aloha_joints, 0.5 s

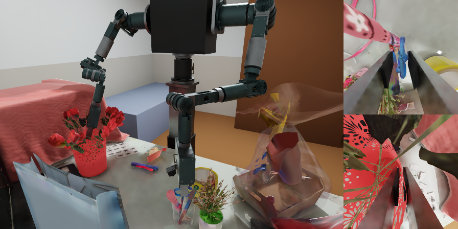R joints -62 73 44 -88 12 90 82, 530 -246 142, 29 -17 -94, -64 -76 -6, 5. L joints -116 -89 127 -68 -13 87 23, 596 296 115, 5 3 -100, -83 -55 -5, 23. Torso joints 308. Base. Head 0 58. Camera 1078 537 569, -81 -48 -34, -51 86 0
[-2.024, -1.547, 2.212, -1.180, -0.235, 1.516, 0.408, 0.28, -1.083, 1.281, 0.772, -1.529, 0.215, 1.579, 1.434, 0.06, 0.308, 0.000, 0.000, 0.000, 0.000, 1.013]

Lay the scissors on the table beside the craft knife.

[-2.024, -1.547, 2.212, -1.180, -0.235, 1.516, 0.408, 0.00, -1.083, 1.281, 0.772, -1.529, 0.215, 1.579, 1.434, 0.00, 0.308, 0.000, 0.000, 0.000, 0.000, 1.011]
